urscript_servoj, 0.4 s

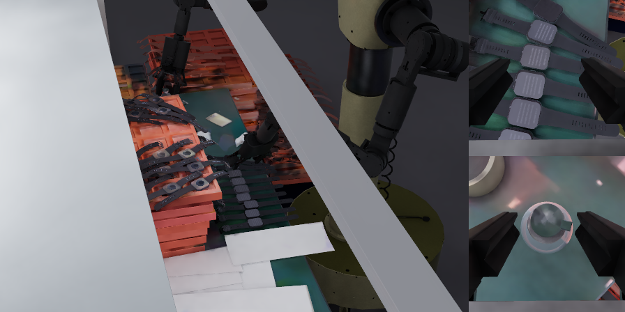R joints -46 68 73 -60 45 81 -43, 680 -315 81, 30 30 -90, 71 -70 0, 53. L joints -108 -82 126 -103 -39 84 35, 501 145 75, 12 -56 -82, -98 -21 0, 63. Torso joints 155. Base. Camera 925 1880 1364, -18 -80 -58, -98 22 0
servoj([-0.8024, 1.1842, 1.2779, -1.0420, 0.7814, 1.4146, -0.7468]) # right
rq_move(82) # right
servoj([-1.8884, -1.4341, 2.2050, -1.7918, -0.6759, 1.4582, 0.6040]) # left
rq_move(49) # left
set_torso([0.155])
set_base([0.000, 0.000, 0.0000])

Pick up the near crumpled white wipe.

servoj([-0.8046, 1.1700, 1.2800, -1.0852, 0.7909, 1.4481, -0.7289]) # right
rq_move(75) # right
rq_move(43) # left
set_base([0.000, 0.000, 0.0005])
